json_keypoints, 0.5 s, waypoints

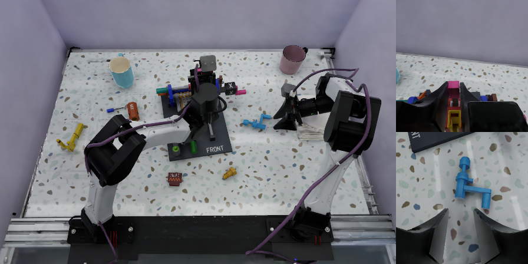R 366 -270 52, 6 88 -48, 99 -12 -11, 42. L 454 3 216, 99 15 2, 15 -99 3, 16. Camera -168 10 949, 48 0 -88, -1 -100 0
{"right": {"points": [358.8, -374.6, 109.1, 335.3, -265.7, 54.9, 396.3, -273.3, 48.3]}, "left": {"points": [335.2, -14.8, 214.5, 456.5, -14.4, 217.0, 451.1, 20.9, 216.0]}}

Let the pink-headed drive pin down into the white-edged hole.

{"right": {"points": [358.8, -374.7, 108.9, 335.0, -265.6, 54.8, 396.6, -273.4, 48.2]}, "left": {"points": [335.3, -14.6, 199.8, 455.4, -6.2, 198.9, 452.4, 13.6, 198.9]}}
